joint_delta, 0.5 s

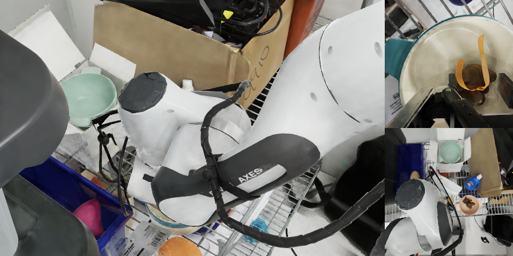R joints -12 52 10 -91 -28 136 -132, 658 -68 39, -8 -19 -98, -52 -83 20, 52. Camera 352 328 872, 38 -50 -78, -80 -60 0

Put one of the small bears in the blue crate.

R505519488509492515515501
